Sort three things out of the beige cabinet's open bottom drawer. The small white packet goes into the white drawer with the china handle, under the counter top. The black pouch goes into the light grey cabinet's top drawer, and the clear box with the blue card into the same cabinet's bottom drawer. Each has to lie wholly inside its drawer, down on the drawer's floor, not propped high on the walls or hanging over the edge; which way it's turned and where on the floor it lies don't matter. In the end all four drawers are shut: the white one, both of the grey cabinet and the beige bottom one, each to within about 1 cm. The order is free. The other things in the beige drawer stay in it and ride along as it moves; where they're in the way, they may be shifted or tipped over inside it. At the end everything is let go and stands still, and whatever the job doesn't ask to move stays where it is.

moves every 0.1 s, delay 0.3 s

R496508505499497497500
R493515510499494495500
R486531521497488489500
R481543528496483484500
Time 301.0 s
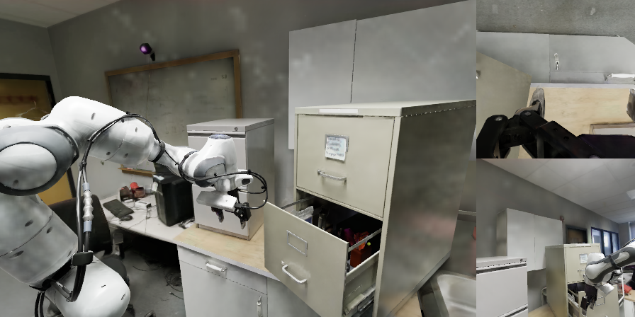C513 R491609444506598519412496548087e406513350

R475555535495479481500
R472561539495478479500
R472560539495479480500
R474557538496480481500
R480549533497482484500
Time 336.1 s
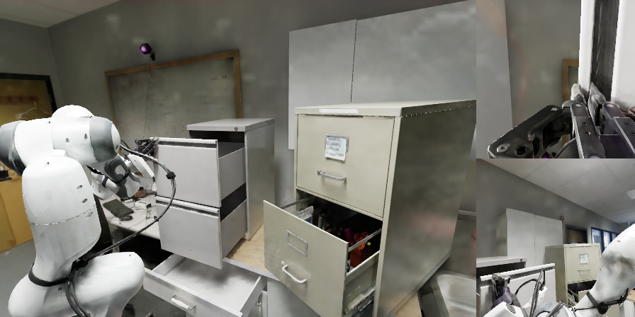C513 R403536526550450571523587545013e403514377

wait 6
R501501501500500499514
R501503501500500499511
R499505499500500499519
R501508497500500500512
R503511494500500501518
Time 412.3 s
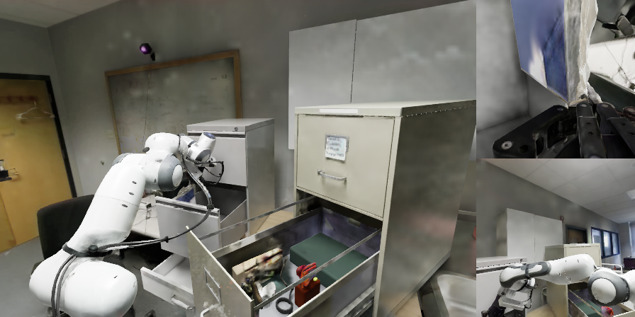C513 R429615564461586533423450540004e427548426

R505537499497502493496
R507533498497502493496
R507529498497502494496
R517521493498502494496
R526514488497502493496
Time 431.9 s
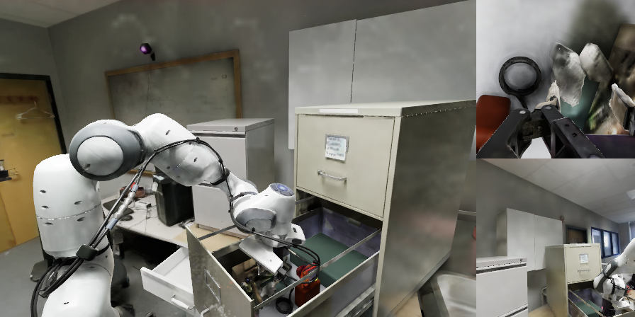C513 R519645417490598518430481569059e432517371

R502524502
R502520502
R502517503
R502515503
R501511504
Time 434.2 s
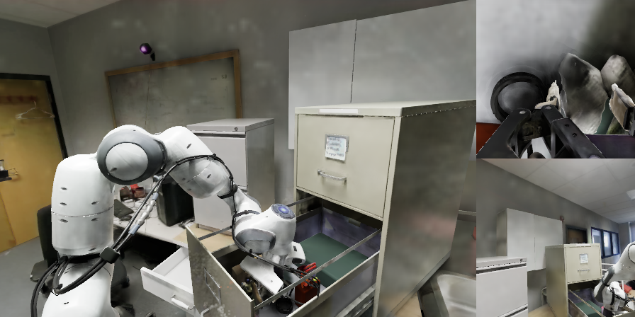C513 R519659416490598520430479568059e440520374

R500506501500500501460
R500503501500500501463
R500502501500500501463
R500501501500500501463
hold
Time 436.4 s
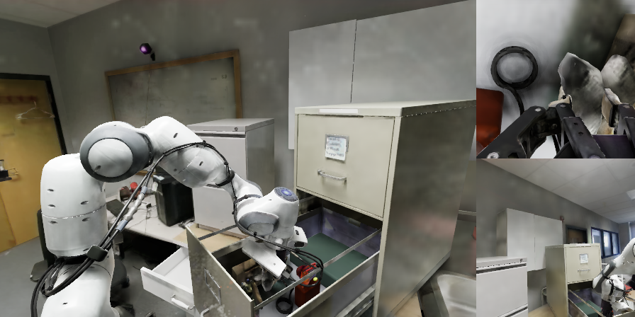C513 R521643420489597521428477566037e433517371

R493406486494503497490
R494409486494504498490
R492420491494505498490
R490430495494506498490
R483447507494508498490
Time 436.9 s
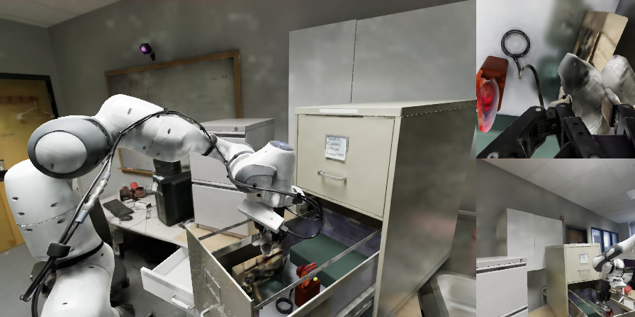C513 R520610420492598520427480566037e418513366

R477460516495510499490
R467473531495513499490
R460481542496515499490
R454485551497517499490
R453487556499518498490
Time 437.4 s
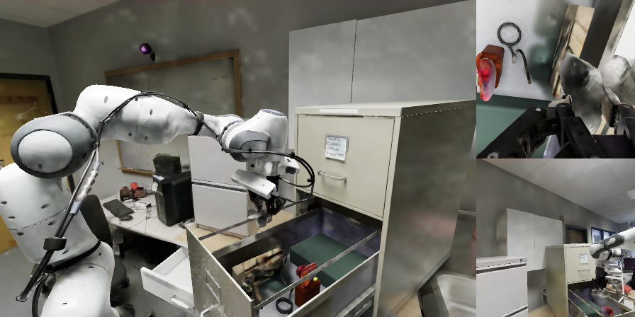C513 R517591427494598519430482569037e412513365

R453489557500519498490
R453490556501519498490
R452496553501519498490
R451502551501519498490
R450512547501518498490
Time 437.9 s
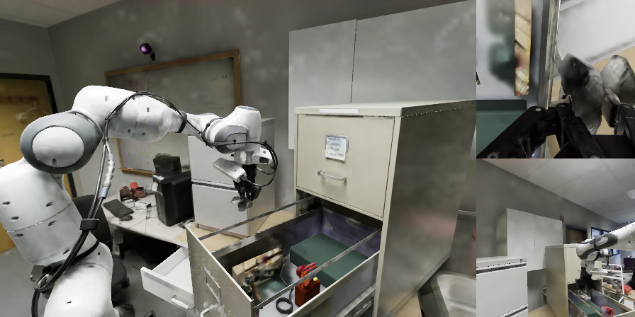C513 R502589451496598519442483580037e409513367

R449521544501517498490
R450531538501516498490
R451539533500515498490
R452543528500514498490
R453545526500513497490
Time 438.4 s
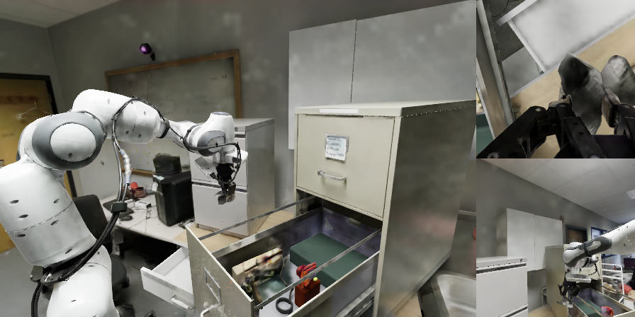C513 R483595475500598521456481588037e407513370

R455546525499513497490
R456546525499512496490
R457547526499512496490
R457547527499512496490
R457548529499512496490
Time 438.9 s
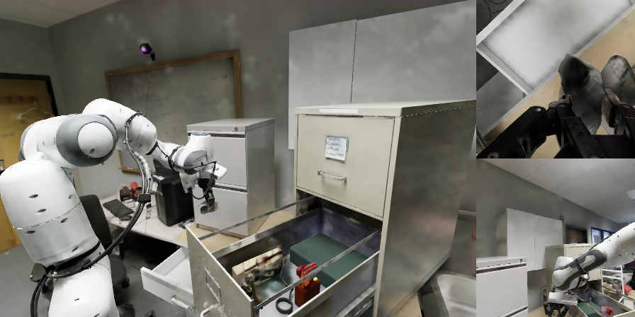C513 R465611489501597522467479592037e408514374

R457548531500511497490
R457549533500511497490
R457549535501511497490
R458548538501511498490
R459548540501511498490
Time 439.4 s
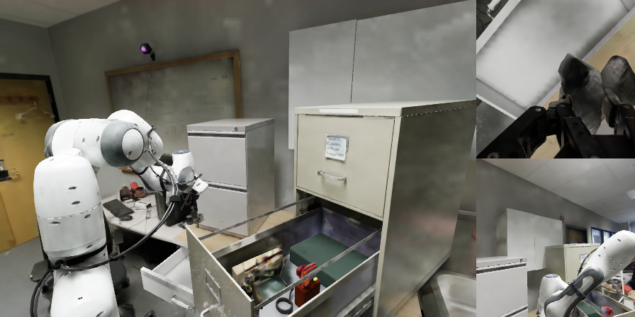C513 R443633502506598521478481596037e418517385

R462550541501511497490
R464551542501511496490
R467555540501511496490
R471558539502510496490
R477562536502509495490
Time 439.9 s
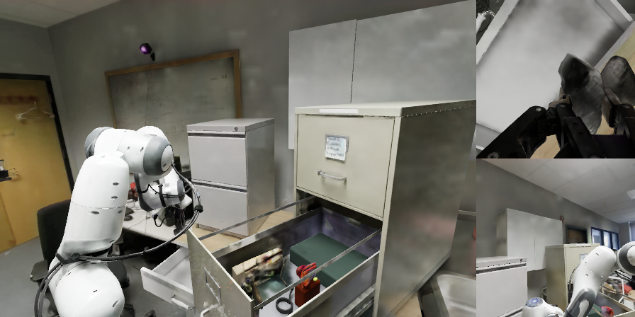C513 R424654513507598520488481597037e428527403

R483566533502508495490
R490569529503507495490
R495571527503506495490
R501572523503504495490
R505572520503503495490
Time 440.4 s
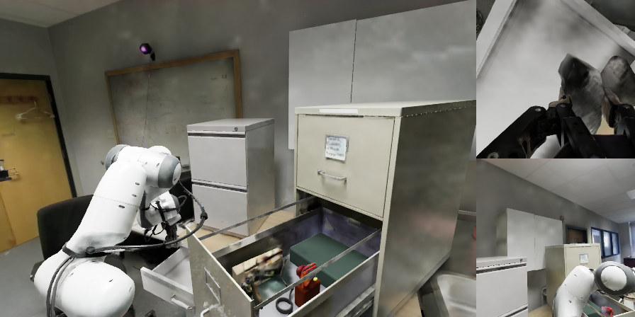C513 R410676522509598518496482598037e427542421

R508571519504502495490
R510569518504502495490
R510560518504501495490
R509551518505501495490
R509535519505501495490
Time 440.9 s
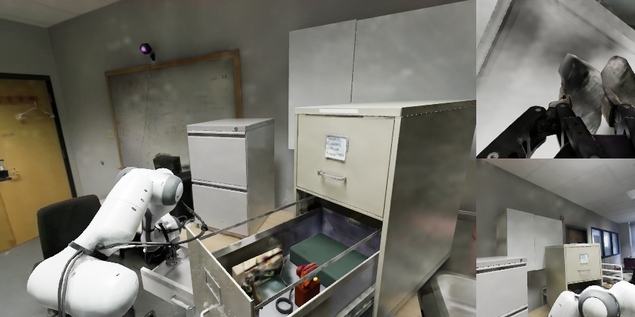C513 R406710524509598517500483599037e423565436

R509522519505501495490
R509507519505501494523
R509496518504500494523
R509496514503500495523
R509495512503500495517
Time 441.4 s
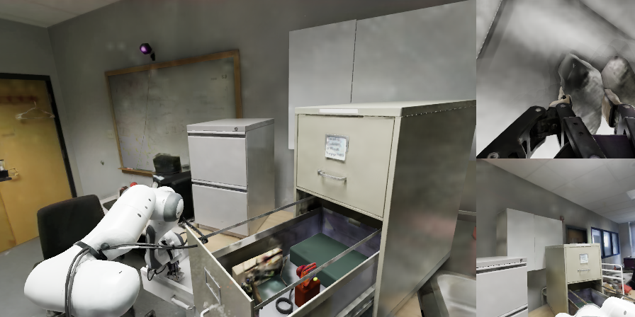C513 R406731525509598517501483598037e421582442

R510494510503501495508
R510491511503500495500
R508490509503501495500
R505492506502501497500
R503493502
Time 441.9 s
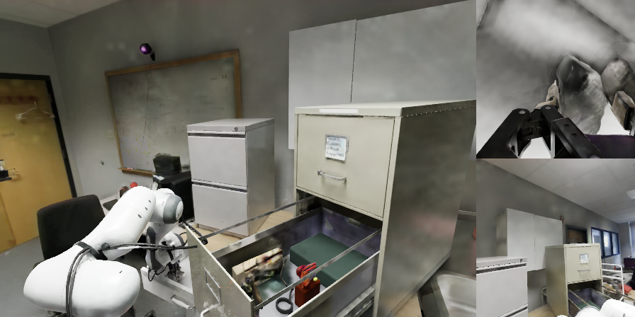C513 R406732527510598519500481598060e420584442

R502494499
R502495498
R502496497
R501497496
R500499495
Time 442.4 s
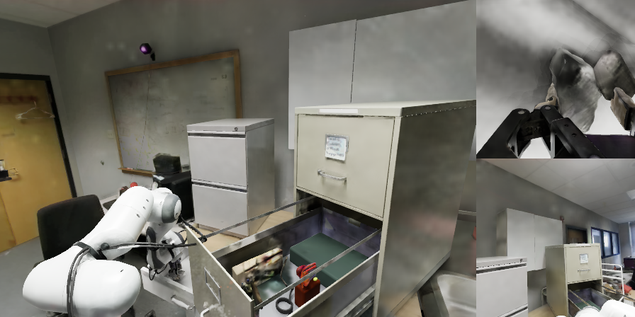C513 R408731530514597521500479598060e418584442

R499499495
R500500495
R500500496
R500500498
hold
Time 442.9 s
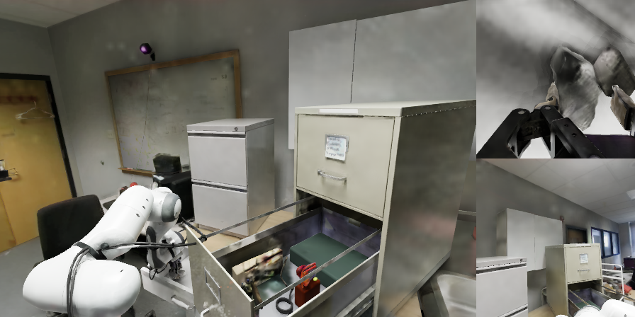C513 R408730530514597521500479598060e418583442

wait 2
R499491498
R497481496
R496461493
R494444491
R494428490
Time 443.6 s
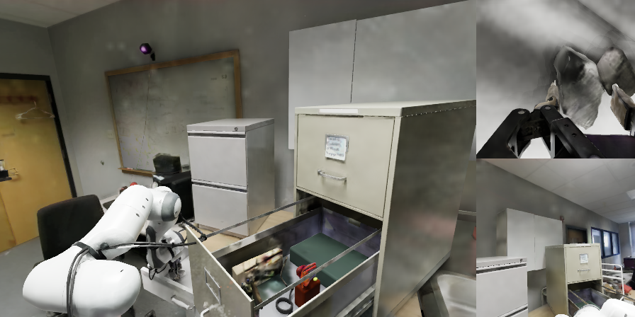C513 R408729529514597521501479598060e418581442

R495418489
R496414488
R498413487
R499415485497498501494
R500416485497497502494
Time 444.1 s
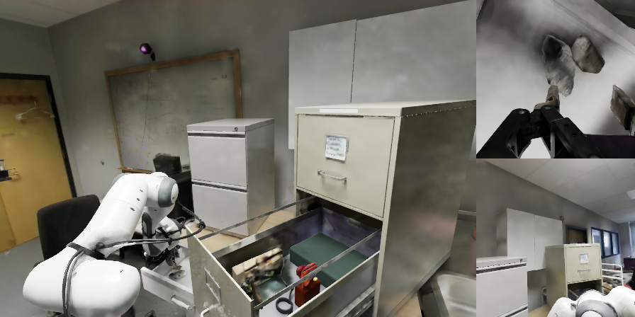C513 R407708529515596523501477597060e418565437

R503418482497495502493
R507419480497494502500
R513421475496492502494
R518423472496490502500
R523426467496487502492
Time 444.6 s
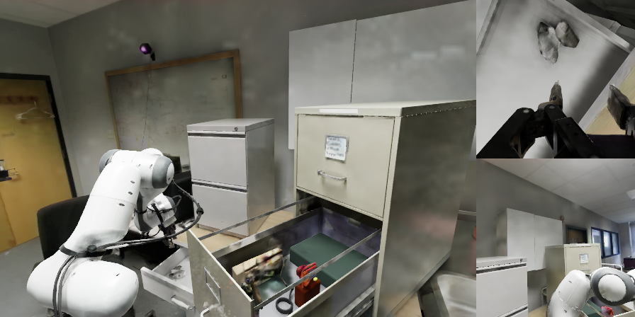C513 R407676527515596522501478598053e420543424

R528429464496485502500
R533433459496483502492
R536437457496482502500
R539440454496480501491
R540442454496479501495
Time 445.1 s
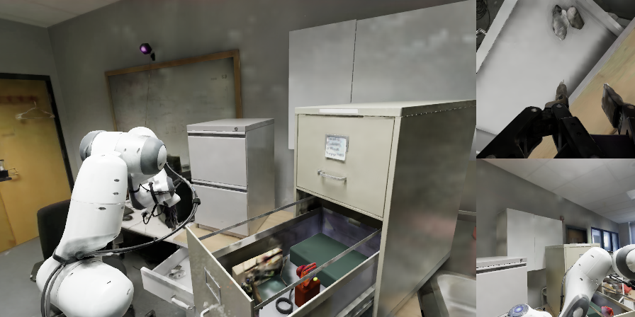C513 R415649517512598518490483598043e421526404

R541443454496478501491
R540443455497478502495
R540443457498478502490
R540442458498478502494
R541442459498477502490
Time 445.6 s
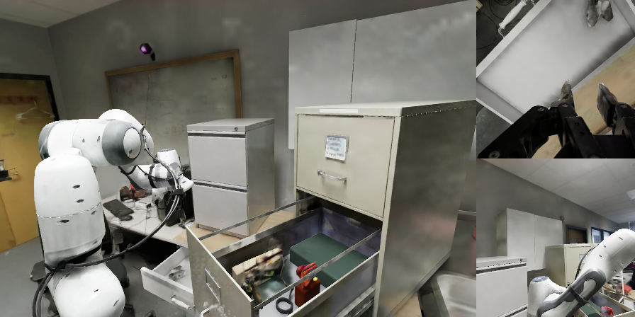C513 R432629499508599512470491595031e413516383

R540442461498477502495
R540443463499477503491
R539443465499477503495
R539443466499478504491
R539443466499479504495
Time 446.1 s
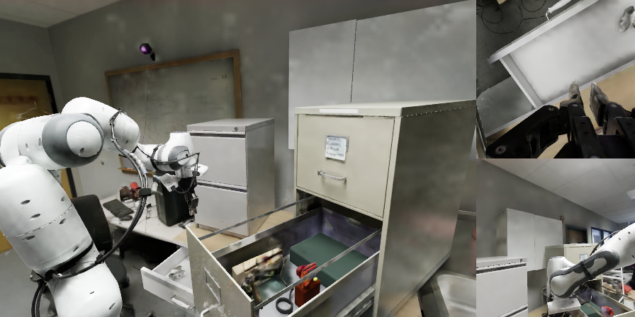C513 R449610479505600506449498586018e402513368

R537446463500483504492
R537450459500486503500
R533456452500491503494
R531461446500495502500
R527467440501501500500
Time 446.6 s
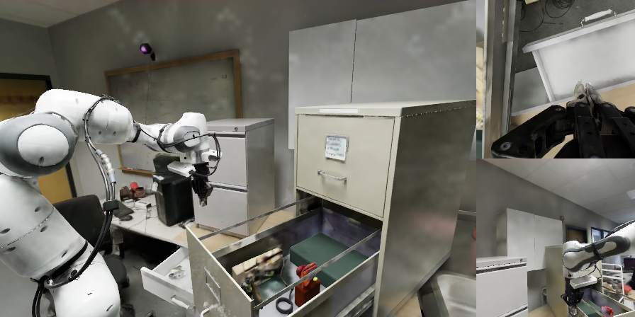C513 R464593459502600501433501574005e397513359

R524473436501505499500
R518482432501510499500
R513488428501514498500
R510493426502517498499
R508494425502519497499
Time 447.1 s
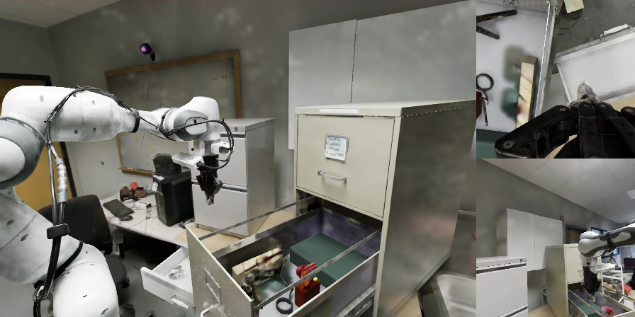C513 R473582434498600498437500578000e389516351

R507495425502521497499
R507495426501522497499
R508494426501523496499
R509494426501523496499
R510494426501523497499
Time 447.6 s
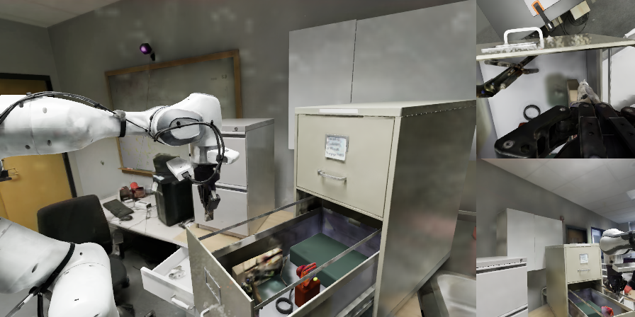C513 R475581403497600499459500591000e375522344

R510493427501523497499
R510494433501521497499
R511494439500519497499
R511501453500514497499
R511508465500511498499
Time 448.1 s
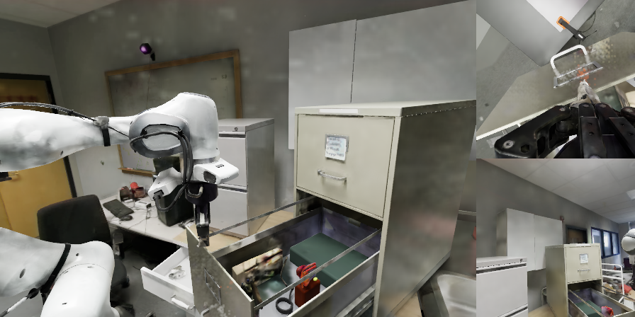C513 R476582373497600500489500599000e364528344

R512523480499506498499
R514534490499503497499
R519538499499499496499
R522536504500497496499
R527523507500496496499
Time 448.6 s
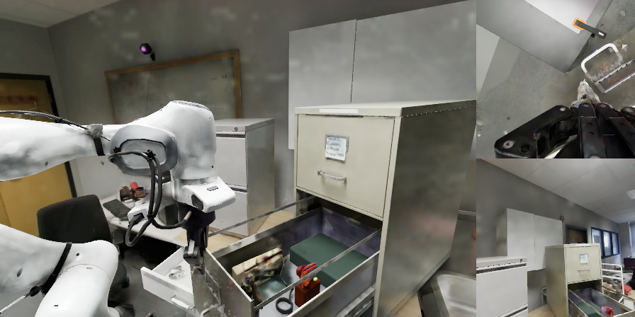C513 R475587358496600501507500600000e360530347

R530512508500495496499
R528502506500496496499
R525496504500496497499
R521493502500496497499
R519491502500496497499
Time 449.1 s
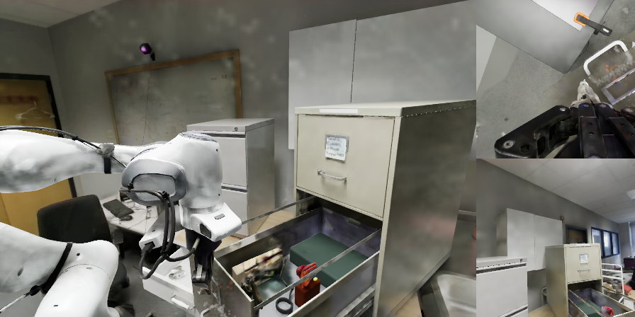C513 R478600359497600500506500600000e361529347

R519490501500497497499
R519490501500497497499
R516491501500497498499
R512493500
R507495500
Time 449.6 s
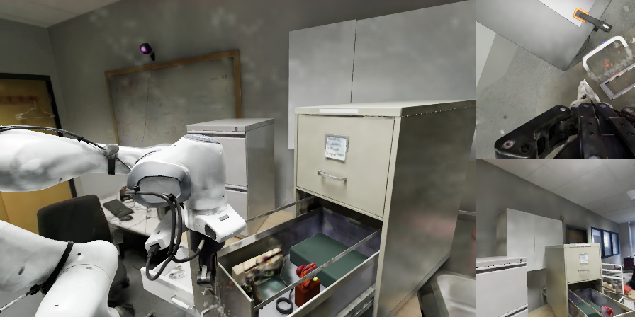C513 R480601360498600500505500600000e362528347

R503498500
hold
hold
R498500500
R498500500
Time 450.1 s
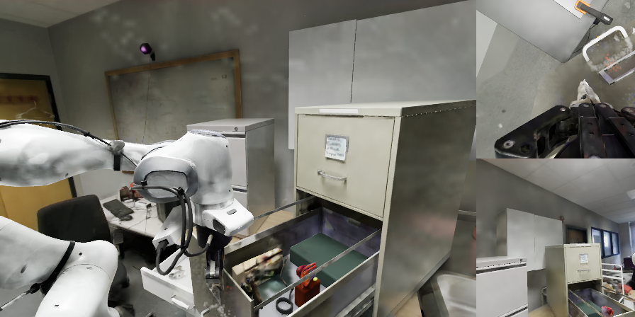C513 R484599360500600500503500600000e365526347

R498500500
R498500500
R498500500
R498500500
R498500500
R498500500
R502500503
R506500506
R511501509
R515501512500499499499
R525501518500498497499
R533501523500496496499
R543500529501494493499
R554500537501492491499
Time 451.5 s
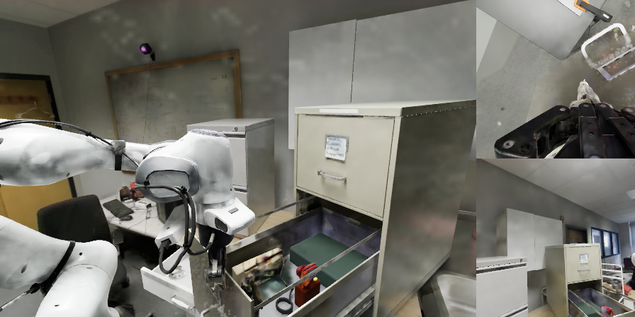C513 R485599361501600500501500600000e366525347

R561500542502491489499
R564500544502491489499
R565499545503490488499
R564499545503490489499
R564499545504492488499
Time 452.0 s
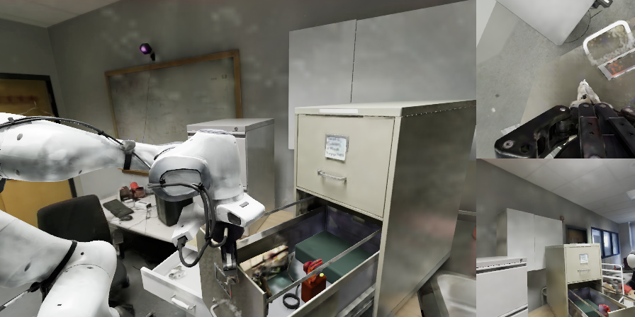C513 R494599366507600499494501600000e372523347

R563498545504494487499
R563498545505495486499
R563498545505495485499
R562497545506495485499
R562497545506495485499
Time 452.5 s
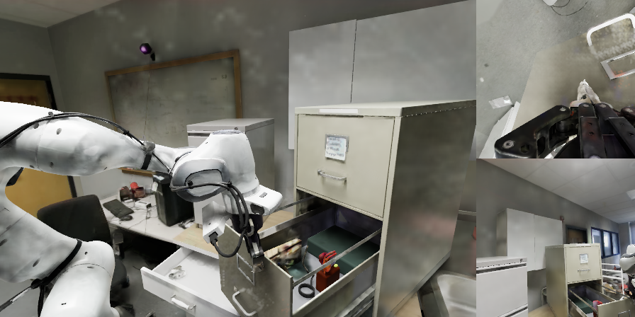C513 R510600376519598502484501599000e382518348

R562496545506495485499
R562496546505495485499
R562496546505495485499
R562495546505495485499
R562495547505495485499
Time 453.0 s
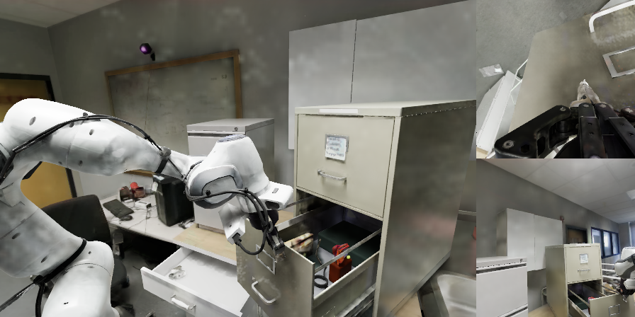C513 R526600385534594507479501598000e391515351

R562494547506495484499
R562494547506496486499
R562494547505496487499
R562493547505496489499
R563493548505496490499
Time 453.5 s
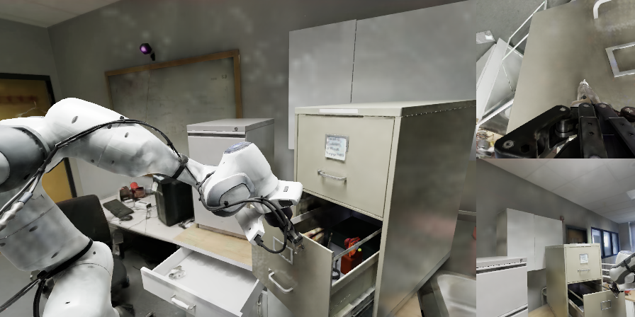C513 R541600395548587512475501597000e402513356

R564493549505496490499
R564493549504496489499
R564492549504497489499
R564492550505497489499
R564492550505497489499
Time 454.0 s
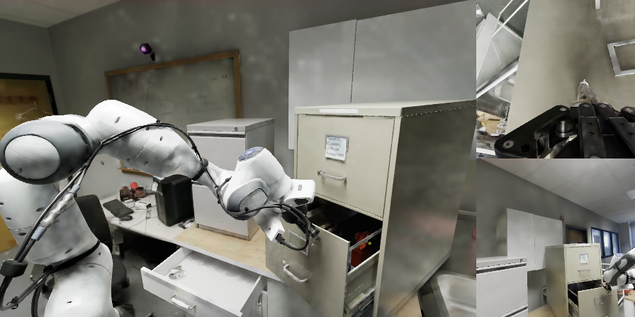C513 R556601404556581516472501596000e416513362

R564492550505497489499
R562492548505497489499
R559492547505497490499
R553492543504497491499
R548491540504497493499
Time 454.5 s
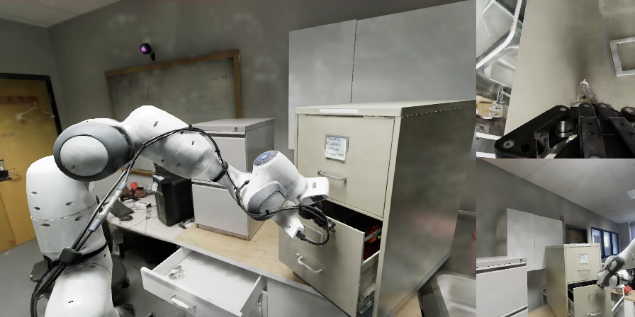C513 R572601414562576519469501595000e430516368

R543491537504498494499
R539492534503498495499
R535492531503498496499
R532493529503498497499
R530492527503498497499
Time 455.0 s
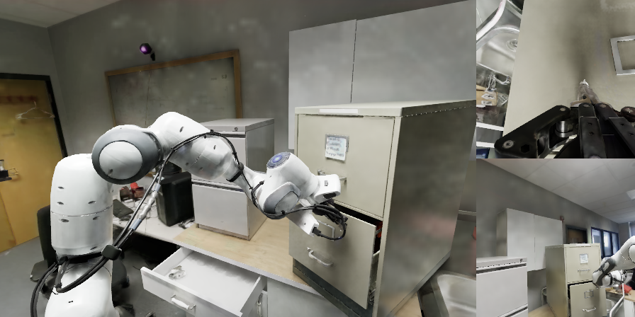C513 R584601422565572522467501594000e440520374

R528492526503499497499
R527493526503499498499
R527493525503499498499
R523493523503499498499
R520493521503499498499
